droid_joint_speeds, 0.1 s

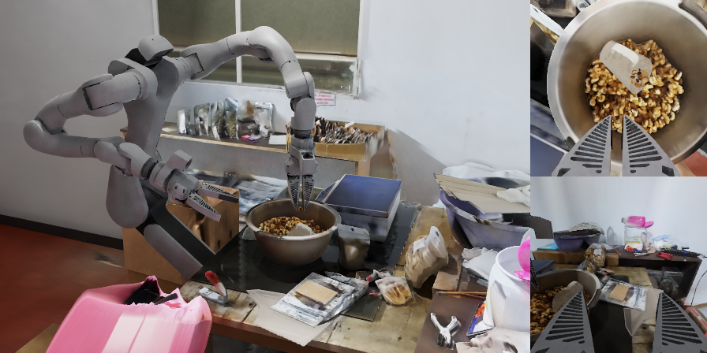R joints -142 4 9 -167 5 -25 6, 363 -255 236, 94 1 -34, 1 -100 0, 119. L joints -44 4 128 -74 -110 66 -15, 495 30 149, -1 1 -100, -86 -50 1, 16. Camera 982 -1597 871, -33 88 -34, 94 35 0

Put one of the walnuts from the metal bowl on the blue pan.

[0.00, 0.00, 0.00, 0.00, 0.00, 0.00, 0.00, 0.01, -0.11, 0.01, -0.02, 0.00, 0.03, 0.06, -0.11, 0.88]
